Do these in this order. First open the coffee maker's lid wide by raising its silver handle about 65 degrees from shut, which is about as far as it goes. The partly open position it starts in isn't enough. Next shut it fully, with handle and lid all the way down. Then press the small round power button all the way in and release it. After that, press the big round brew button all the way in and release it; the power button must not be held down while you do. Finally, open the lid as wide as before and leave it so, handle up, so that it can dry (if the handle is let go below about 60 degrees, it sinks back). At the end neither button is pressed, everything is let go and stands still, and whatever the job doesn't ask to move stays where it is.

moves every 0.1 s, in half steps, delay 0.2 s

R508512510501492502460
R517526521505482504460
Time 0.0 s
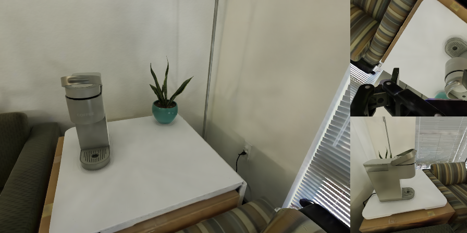C527 R421500330534594507422524557088e366438209

R529546537509470506460
R537564545510460509460
R526552534508468510460
R523556535508466510460
R521558543509460511460
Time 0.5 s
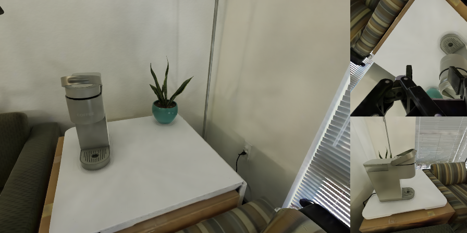C527 R427507335531594515414521546045e369437211

R513544535510468509464
R519552538509466511474
R521556545511460511484
R515544537510468509494
R520550541510466509500
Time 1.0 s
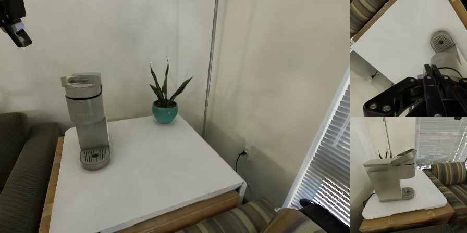C527 R431516343522594526405514528000e375435215

R520556547510460509500
R514542539510468509500
R519550545510466509500
R519556551512462509500
R515542544511468507500
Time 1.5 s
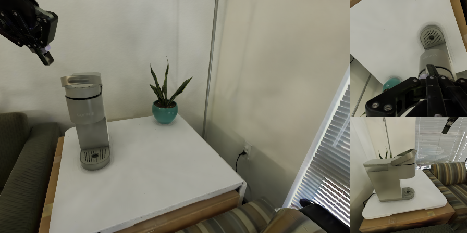C527 R436525349511594533401508509000e383434222

R520548549511466507500
R520546557511464507500
R517536552509470505500
R517536552510470503500
R513534551510472503500
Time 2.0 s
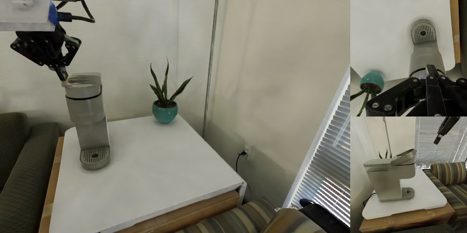C527 R438535356497592539401502488000e389434232

R510532548509474505500
R511528542508478502500
R509518534506482502500
R504514530506484502500
R501508527505486504500
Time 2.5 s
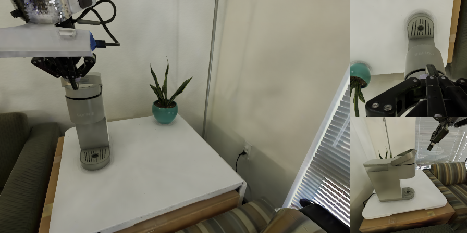C527 R440542362490590542403501475000e392435241

R498508524505486504500
R496508522505486505500
R497508520505488505500
R497508520505488505500
R500504516503490503500
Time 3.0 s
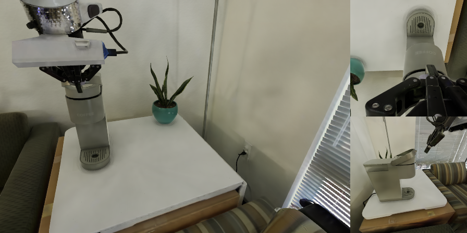C527 R440545365486589543405501468000e393436246

R499500512503492503500
R499496510
R498492508
R498492508
R498492506
